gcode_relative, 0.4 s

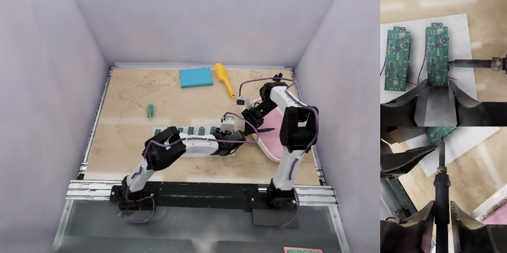R 301 -206 85, -25 58 -77, 68 -46 -57, 23. L 278 -101 21, 71 -10 -70, -9 -99 4, 28. Camera -163 24 977, 47 4 -88, 5 -100 -2

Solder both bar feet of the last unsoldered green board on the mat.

T1 G91 G1 X-0.4 Y0.3 Z0.5 A0.1 B0.0 C0.0 S0.0
T2 G91 G1 X0.0 Y0.0 Z-0.6 A0.0 B0.0 C0.0 S13.9
